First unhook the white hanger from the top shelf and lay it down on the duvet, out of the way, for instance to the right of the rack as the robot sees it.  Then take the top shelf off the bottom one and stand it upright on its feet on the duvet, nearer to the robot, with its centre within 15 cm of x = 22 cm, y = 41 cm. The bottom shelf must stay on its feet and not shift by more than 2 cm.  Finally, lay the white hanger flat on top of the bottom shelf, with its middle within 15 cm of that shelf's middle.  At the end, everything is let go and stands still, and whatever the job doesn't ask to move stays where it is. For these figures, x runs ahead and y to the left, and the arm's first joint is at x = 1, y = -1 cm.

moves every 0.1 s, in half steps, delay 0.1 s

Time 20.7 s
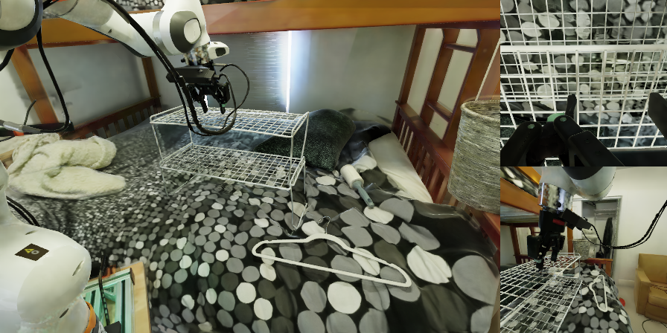C529 R469562456510597524407500537066e422489327

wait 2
R502506500
R502512500
R504516501500502500500
R506520503
R507516505
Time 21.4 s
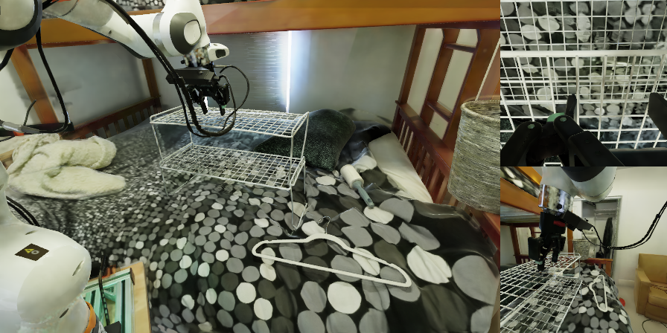C529 R469564455509597523407500537066e422489327

R509516508
R510518512
R512520514504504499500
R513522516506504499500
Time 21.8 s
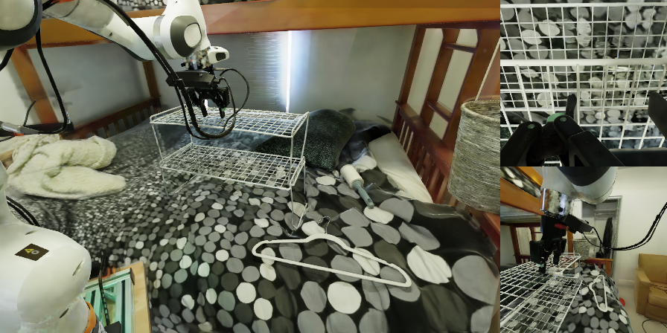C529 R468566454509597521407500537066e422489327

R513520518506504499500
R513520520506504499500
R513522520506504499500
R512524522506502499500
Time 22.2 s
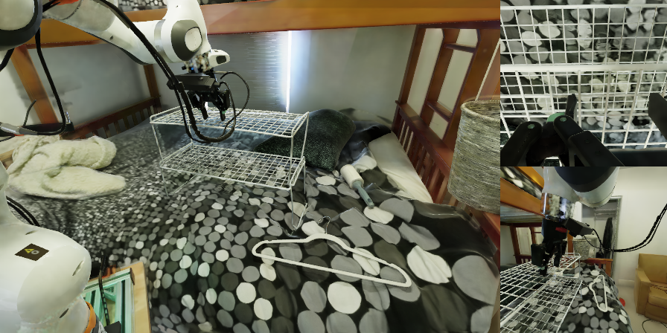C529 R469568454509597521407500537066e422489327

R514526525506502499500
R514522525504502499500
R514522525
R514524527504502499500
